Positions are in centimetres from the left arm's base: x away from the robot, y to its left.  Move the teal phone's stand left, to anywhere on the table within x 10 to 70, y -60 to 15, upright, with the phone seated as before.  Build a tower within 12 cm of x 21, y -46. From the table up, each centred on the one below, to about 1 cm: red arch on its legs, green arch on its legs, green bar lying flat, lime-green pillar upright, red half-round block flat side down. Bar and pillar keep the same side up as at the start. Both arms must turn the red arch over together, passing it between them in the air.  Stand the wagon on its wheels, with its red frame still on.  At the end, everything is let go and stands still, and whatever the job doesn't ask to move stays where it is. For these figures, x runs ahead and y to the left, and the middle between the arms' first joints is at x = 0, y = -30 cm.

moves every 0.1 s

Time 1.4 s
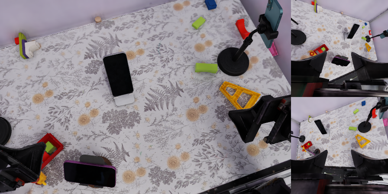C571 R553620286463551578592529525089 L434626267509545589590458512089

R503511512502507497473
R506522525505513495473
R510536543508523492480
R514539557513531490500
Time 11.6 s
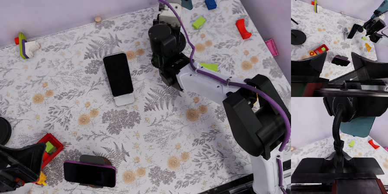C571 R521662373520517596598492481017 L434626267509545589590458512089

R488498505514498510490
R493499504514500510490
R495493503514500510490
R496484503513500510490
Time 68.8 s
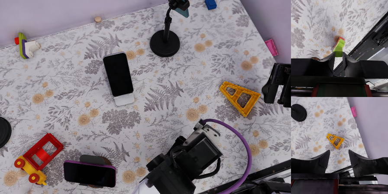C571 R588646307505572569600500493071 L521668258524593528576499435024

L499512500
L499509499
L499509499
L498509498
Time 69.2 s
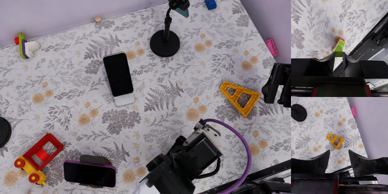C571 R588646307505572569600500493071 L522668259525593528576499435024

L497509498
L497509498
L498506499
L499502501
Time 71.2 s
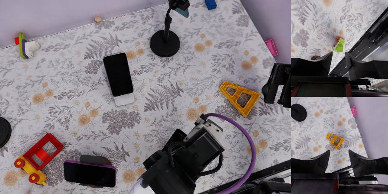C571 R588646307505572569600500493071 L520659260526592529578498437045

L430474503496471505500
L414489503495464507500
L408499504495460509500
L411500505496459509500
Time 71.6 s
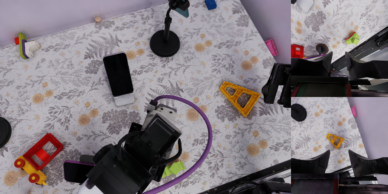C571 R588646307505572569600500493071 L500652263517593532592497460045

L413499505496460509500
L413497505496460509500
L413496505496460509500
L413498504496460509500
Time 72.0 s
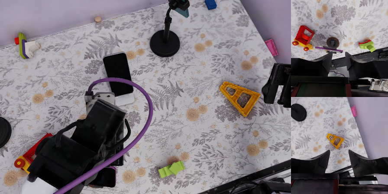C571 R588646307505572569600500493071 L471650268498594533600501503045

L413501502495461509500
L413507501495462509500
L414512500494463509500
L419524499494466509500
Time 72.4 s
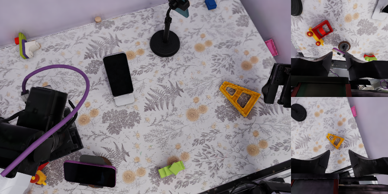C571 R588646307505572569600500493071 L448651271484595528593505537045

L424533500495468508500
L432549501495472508500
L438558505496474507500
L454559507497478507500
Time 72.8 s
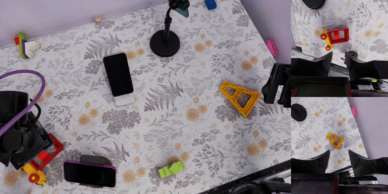C571 R588646307505572569600500493071 L424663270473595516576511565045

L467556507498481506500
L482537507499488506500
L490521507500492505500
L492510505500495505500
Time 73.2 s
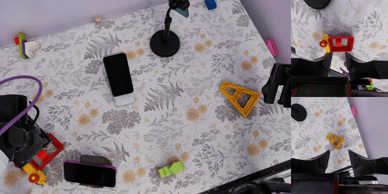C571 R588646307505572569600500493071 L420673271470594513568511572045

L493508501498496505500
L493508498496497504500
L494509496496497504500
L495508496496497503500
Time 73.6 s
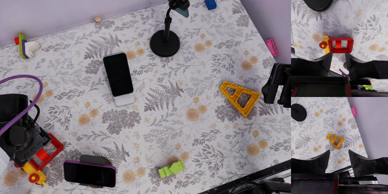C571 R588646307505572569600500493071 L419674272468594513567513573045

L496506497497498503500
L498503497
L500501498
L501500498
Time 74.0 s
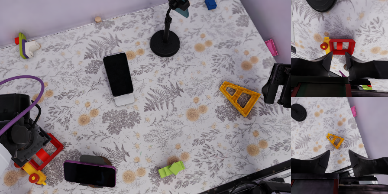C571 R588646307505572569600500493071 L417675272465593511565516574045

L502500498
L502500498
L502500498
L502500498
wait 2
L500510501502502499500
L500517502504503499500
L501518503504503500500
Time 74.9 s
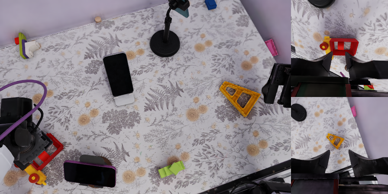C571 R588646307505572569600500493071 L418678270465593509565517574045

L501514509507503500500
L500509514508503500500
L499509513508503500500
L499504512506503500500
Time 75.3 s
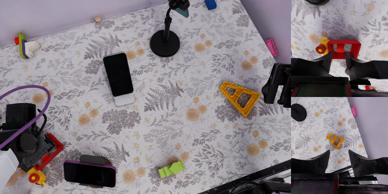C571 R588646307505572569600500493071 L418684269465593510566516573045

L500503512506503500500
L500503511505502499500
L500506509504502499500
L500508507504502499500
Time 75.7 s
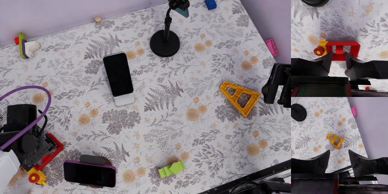C571 R588646307505572569600500493071 L417685270465593513566515573045

L500508507503502499500
L500506506503502499500
L499503508503502499500
L500501508503502499500
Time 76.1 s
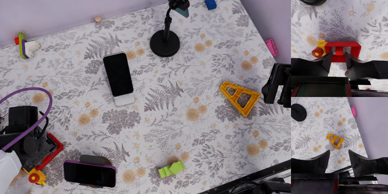C571 R588646307505572569600500493071 L417687269465593513566515573045

L500501507503501499500
L500501506503501499500
L500501506
L500500505
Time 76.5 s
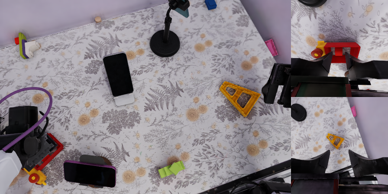C571 R588646307505572569600500493071 L417687270465592515567514573045

L500500504
L500500503
hold
hold
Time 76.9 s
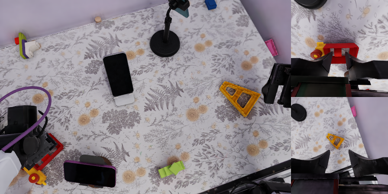C571 R588646307505572569600500493071 L417687271466592516567512573045

hold
hold
hold
L500500500499500500466
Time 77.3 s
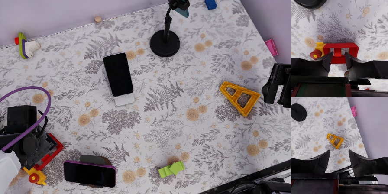C571 R588646307505572569600500493071 L417687271466593516567512573045

L500500499499500500466
L500500500499500500476
L500499500499500500488
L500499500500500500488
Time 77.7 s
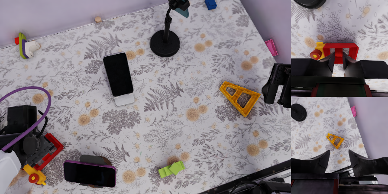C571 R588646307505572569600500493071 L417687271466593516567512573025

L500499500500500500488
L500482500
L500465500
L502444501
L505429502502501500490
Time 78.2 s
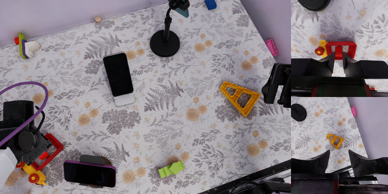C571 R588646307505572569600500493071 L417680272466593514567513573025

L524425497502505500490
L544427493501509499490
L565438488499514498490
L576447486498515498490
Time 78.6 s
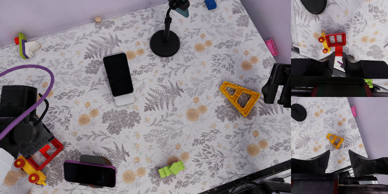C571 R588646307505572569600500493071 L426662275468593519574512567025

L579457482499516498490
L579463480499517497490
L580473479499519497490
L580479479500520496490
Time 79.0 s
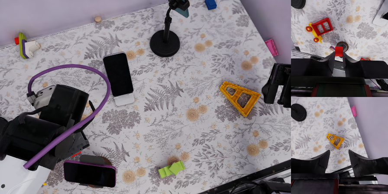C571 R588646307505572569600500493071 L455650271476593526588510546025

L581487479499521496490
L582494479499523496490
L583497481499523496490
L583498481500523496490
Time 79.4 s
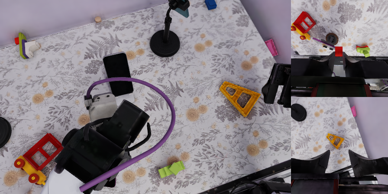C571 R588646307505572569600500493071 L478649266484594529597509524025

L584498483500522495490
L584500484500521495490
L582506485500520495490
L580513485500519496490
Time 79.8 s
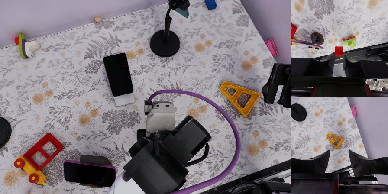C571 R588646307505572569600500493071 L507651261496595531600505498025

L558524488500517497490
L539532492501515497490
L519522496502510496490
L510510501502505496490
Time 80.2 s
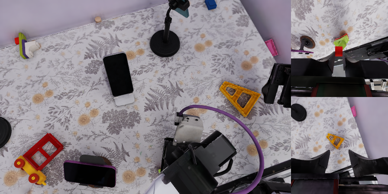C571 R588646307505572569600500493071 L518662257498596529599507484025

L510495503504503494490
L509490502504502494490
L507490501503502495490
L505491499503501496490
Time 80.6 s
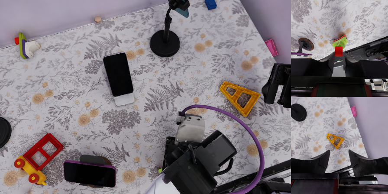C571 R588646307505572569600500493071 L519663258501595530598504483025

L504491499502501497490
L502491498502501497490
L501491499
L501493499
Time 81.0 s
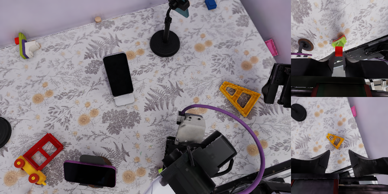C571 R588646307505572569600500493071 L520661258504595532598502482025

L500497499
hold
L500504499
L500503499
L500503500
L500503500
L500503500
L500503500
L500503500
L500503500
L500502500
L500502500
L501502500
L500502500
hold
L501507500501500499490
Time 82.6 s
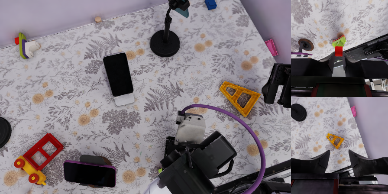C571 R588646307505572569600500493071 L520660258504595532598501482025

L501512501503500498490
L501511501503500497490
L503504502504500496490
L506494505506500494490
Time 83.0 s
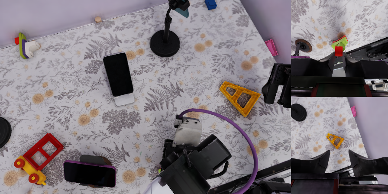C571 R588646307505572569600500493071 L519667257504595531598502482025

L504495504505500495490
L502498502504500496490
L502501502503500497490
L502504502502500498490
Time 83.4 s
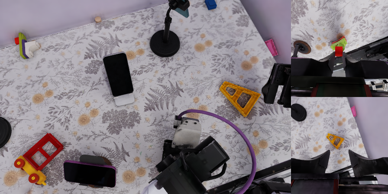C571 R588646307505572569600500493071 L519667257506594533598500482025

L502503502
L502503502
L502503502
L502503502
L502503502
L502503502
L502503502
L502503502
L502503502501499499522
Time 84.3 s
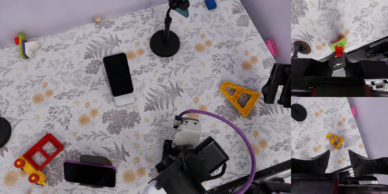C571 R588646307505572569600500493071 L519667257507594534598500482026

L502503502501499499522
L502503502501499499518
hold
hold
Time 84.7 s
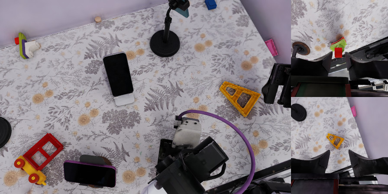C571 R588646307505572569600500493071 L520668258508594534598499482045

hold
hold
L499483500
L499467500
L491449503501500501540
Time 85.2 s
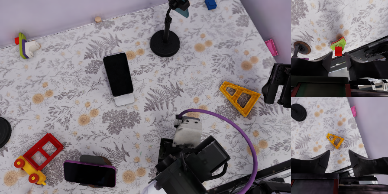C571 R588646307505572569600500493071 L521663258509593535598498482051

L483439507502500502540
L455457513502501506531
L431474520503501510505
L412488527504501513500
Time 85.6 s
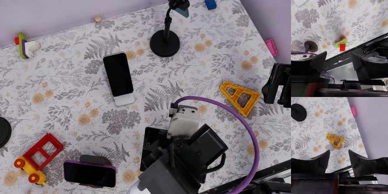C571 R588646307505572569600500493071 L512653263507593537598500482087

L407487531507502512500
L413483531508505511500
L419481533509508510500
L421481533507511511500
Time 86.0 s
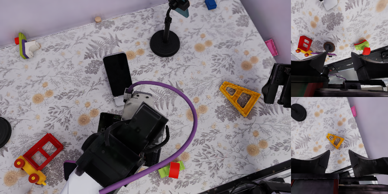C571 R588646307505572569600500493071 L486651271498592539598510482088

L420483532505513512500
L419483529501515514500
L419483526498517514500
L420485520493520514500
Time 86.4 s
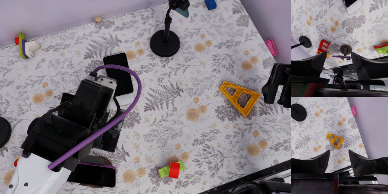C571 R588646307505572569600500493071 L460649281490591539594522474088

L420486515489522514500
L423501504481522513500
L426519493474522512500
L437538476466520509500
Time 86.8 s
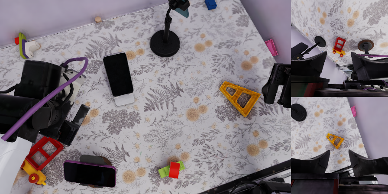C571 R588646307505572569600500493071 L438648284483594531587528460088

L447548466462518506500
L457554459460515503500
L463561454458513502500
L473557460461510501500
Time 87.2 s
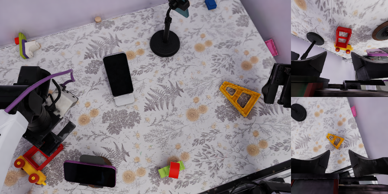C571 R588646307505572569600500493071 L423667275480598495579513440088

L481549469467508500500
L488527481478505500500
L492510485487504501500
L492497487492502501500
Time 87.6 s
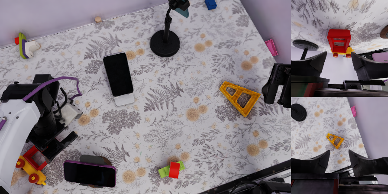C571 R588646307505572569600500493071 L421678271479595478576502435088

L493493488494501501500
L493493488494501501500
L494493488494501500500
L494494489495501500500
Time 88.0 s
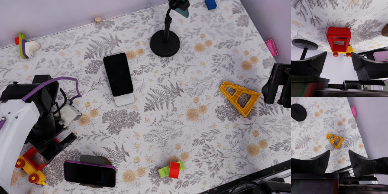C571 R588646307505572569600500493071 L420677270479595476576500435088

L496495492496500500500
L498496496
L500497498
hold
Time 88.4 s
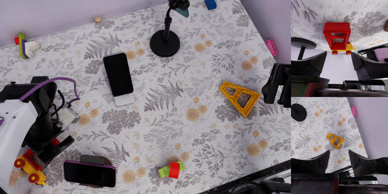C571 R588646307505572569600500493071 L419676268478594472576498435088

L501499503
L501499503
L501499503
L501500503
L500499503
L500500503
L500500503
L501500503
L501500502
L500500502
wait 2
L501510503502500499500
L502517504503500498500
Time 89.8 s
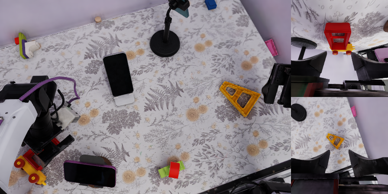C571 R588646307505572569600500493071 L419677269478594474576499435088

L502519504503500498500
L502523500
L502523498500499498500
L502523496
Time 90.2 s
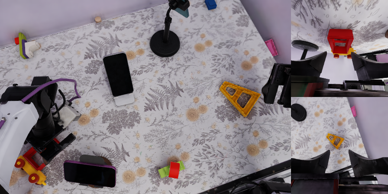C571 R588646307505572569600500493071 L419680270478595477576502435088

L502520495
L502519495498500497500
L502519494498500498500
L502521493497500498500
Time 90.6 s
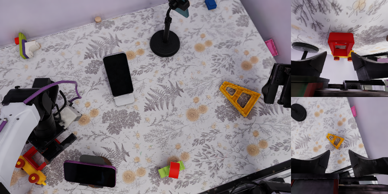C571 R588646307505572569600500493071 L419682271478595479576503435088

L501521493496500498500
L502520494496500498500
L502518493496500498500
L502517492495500498500
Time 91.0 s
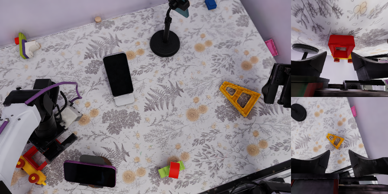C571 R588646307505572569600500493071 L419684271478596480576504435088

L502516491495500498500
L502515491495500498500
L502515491495500498500
L502515490495500497500
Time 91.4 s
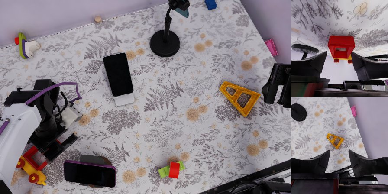C571 R588646307505572569600500493071 L419685271478595479576503435088

L502513491495500498500
L501509494497500498500
L500503499
hold
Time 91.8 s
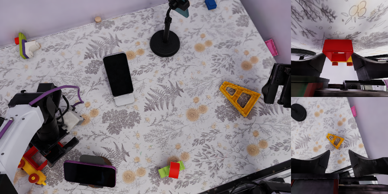C571 R588646307505572569600500493071 L419688269480595476576499435088

hold
hold
hold
hold
L500499500500500500460
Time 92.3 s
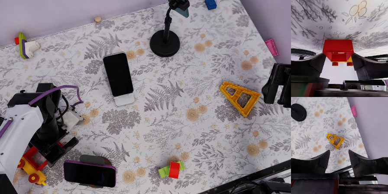C571 R588646307505572569600500493071 L419688269480595476576499435082

L500499500500500500460
L500499500500499500472
L500499500500500500485
L500499500500500500485
L500499500500500500485
L500483502503499499490
L500467503506499497490
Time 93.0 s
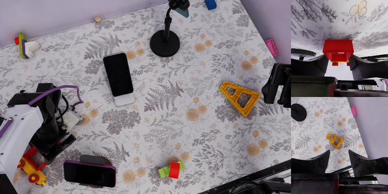C571 R588646307505572569600500493071 L419688269481595476576499435064

L499458508514497492490
L498451513522496488490
L498452517529495486490
L499461518531496485490
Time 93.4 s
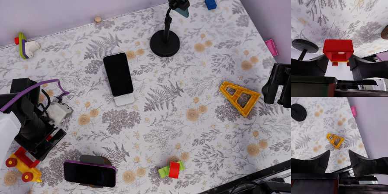C571 R588646307505572569600500493071 L417676272492599493580502440064

L502474518531497484490
L503481520530498483490
L503482525532498482490
L503479528534497483490
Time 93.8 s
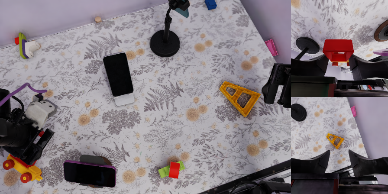C571 R588646307505572569600500493071 L416672273507598516584503446064

L503476531537497483490
L504475532538498483490
L504474534538498483490
L503474536539498483490
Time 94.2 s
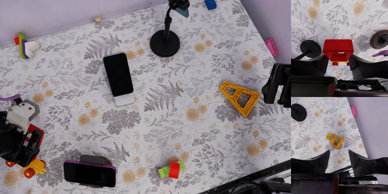C571 R588646307505572569600500493071 L416669276520588543588503452064

L503474537539497483490
L503474537540497483490
L503474537541497483490
L502473537542497483490
